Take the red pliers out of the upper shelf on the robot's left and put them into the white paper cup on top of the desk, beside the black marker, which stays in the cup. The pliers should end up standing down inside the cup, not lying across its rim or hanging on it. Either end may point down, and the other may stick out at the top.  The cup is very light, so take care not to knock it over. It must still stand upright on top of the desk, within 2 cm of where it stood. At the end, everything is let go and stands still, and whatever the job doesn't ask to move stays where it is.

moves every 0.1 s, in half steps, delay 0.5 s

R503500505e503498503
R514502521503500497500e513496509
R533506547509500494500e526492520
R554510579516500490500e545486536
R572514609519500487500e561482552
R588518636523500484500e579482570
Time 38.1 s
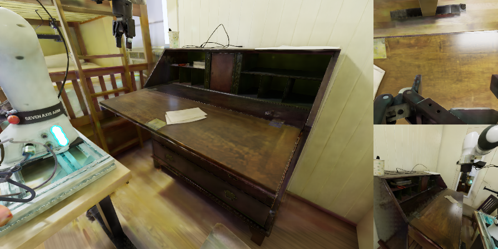C528 R432507433486598490428497570088e367415349

R600522658523500479500e590484590
R611526675525502477500e594488605
R616532687526502474500e596496621
R618534694530502471500e593504633
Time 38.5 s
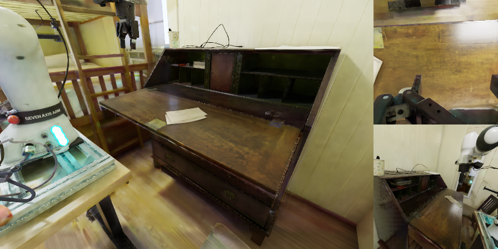C528 R437508439490599495428496569088e369415351

R617538699529502469500e587516640
R611538698531500467500e578526645
R600538697530498465500e570536647
R586536692530496465500e559546644
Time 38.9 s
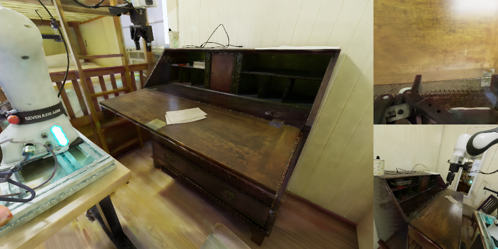C528 R450511461501599510427493568088e380413361

R569534682530496465500e545552639
R557528669528494466500e533556632
R546522651527494468500e522558620
R535516633523494471500e514556606
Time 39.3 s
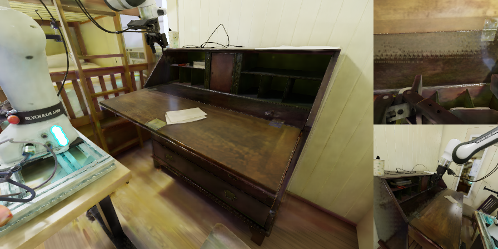C528 R465516488516595527425493566088e391414379

R527512611520494474500e509552589
R521506587517494479500e506544569
R517500564512496484500e503532549
R515494540508498492500e501520529
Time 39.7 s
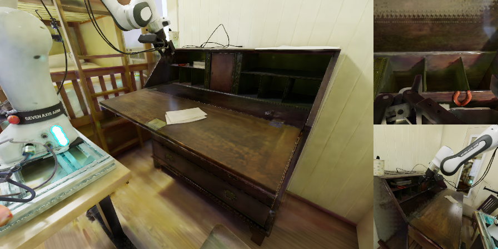C528 R473522513530585543422496563088e397420397

R512490524505500495500
R512488515
R509488512
R509490510
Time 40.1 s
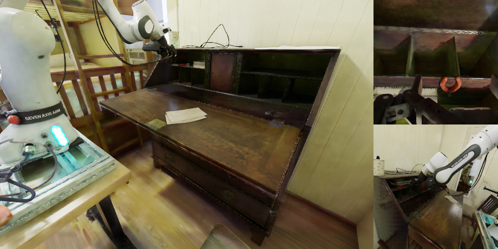C528 R475525528537577552419499559088e399427409

R506492509
R506494509
R503498505
R503500503
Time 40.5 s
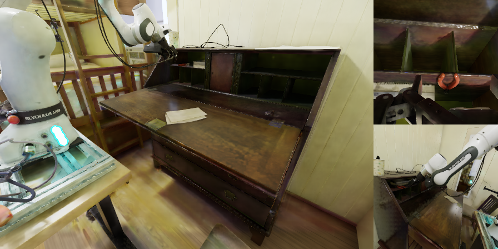C528 R476525531538575554419500558088e399428412

hold
hold
hold
hold
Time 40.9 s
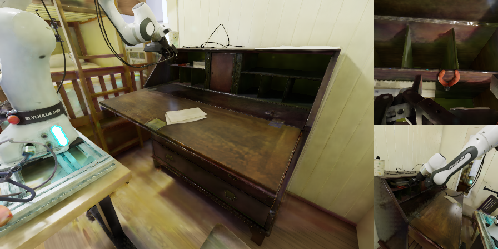C528 R477524532539574554419500559088e399429412

hold
R511516520498498501500
R525534541496496501500
R526536545497496503500
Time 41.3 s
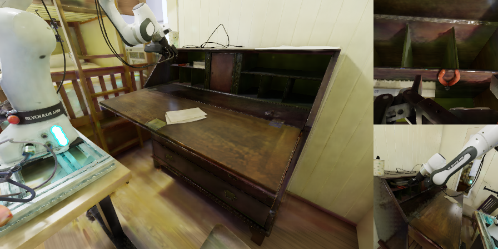C528 R477524532539574554419500559088e399429413

R538546556497496503500
R543544561495496503500
R544540563495496505500
R537532554497496505500
R534524549
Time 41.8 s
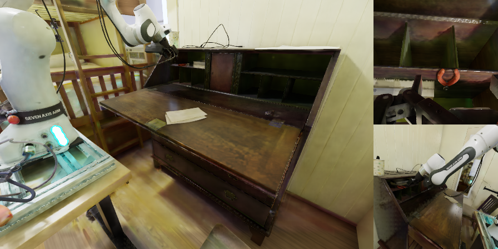C528 R478526535539574555418500558088e400431414

R530518542
R524514537
R521512532
R517510526
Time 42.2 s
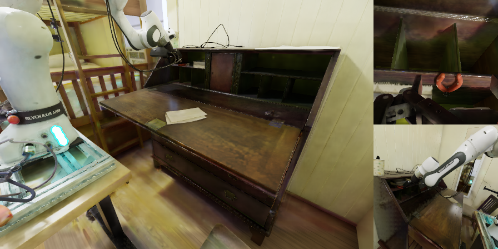C528 R483532542538575554417501556088e405438420

R513508519
R513506517
R512506515
R513506517
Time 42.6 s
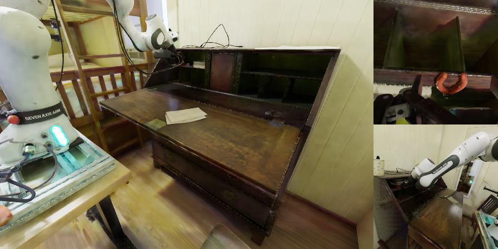C528 R487534548538575555417501556088e409443424

R512506513
R511506510
R507506504
R504504501497500505500
